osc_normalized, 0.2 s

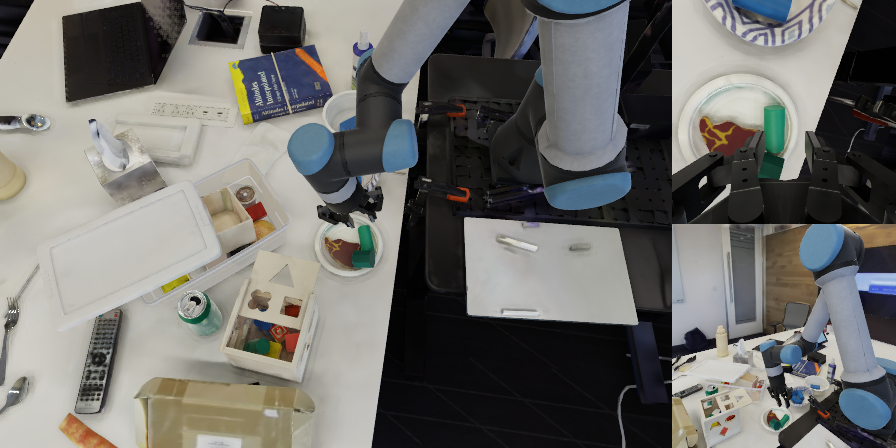R 331 130 104, -32 -8 -95, -92 -22 33, 37. Camera 353 583 964, 3 -45 -89, -100 -7 0

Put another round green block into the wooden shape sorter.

[0.001, -0.010, -0.074, -0.001, -0.004, -0.016, 0.13]
